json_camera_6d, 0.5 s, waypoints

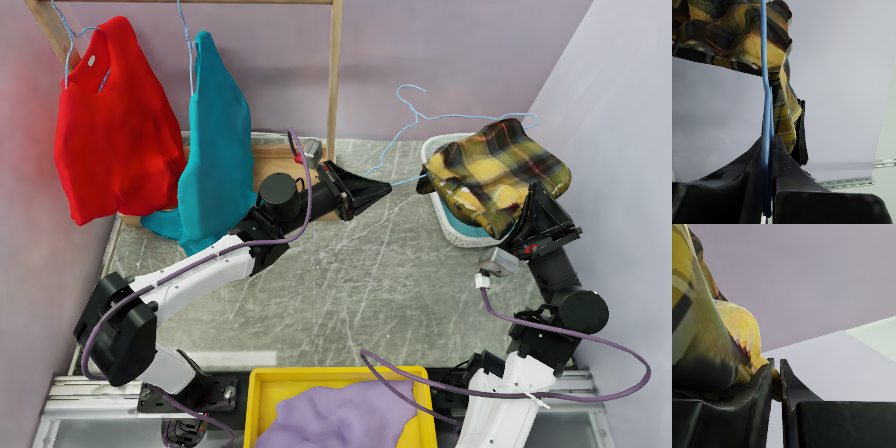R 313 -52 663, -39 -91 13, 20 -22 -95, 8. L 82 -65 743, 87 -46 18, -8 -49 -87, 4. Camera 974, 4 -53 -85
{"right": {"position": [0.313, -0.052, 0.663], "rotation": [-0.898, 0.345, -0.272, 0.203, -0.224, -0.953], "gripper": 0.008}, "left": {"position": [0.082, -0.065, 0.743], "rotation": [-0.483, -0.744, 0.462, -0.078, -0.489, -0.869], "gripper": 0.004}}

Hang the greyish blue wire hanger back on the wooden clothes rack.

{"right": {"position": [0.309, -0.040, 0.684], "rotation": [-0.892, 0.362, -0.269, 0.217, -0.180, -0.960], "gripper": 0.000}, "left": {"position": [0.081, -0.067, 0.744], "rotation": [-0.489, -0.741, 0.460, -0.077, -0.489, -0.869], "gripper": 0.000}}
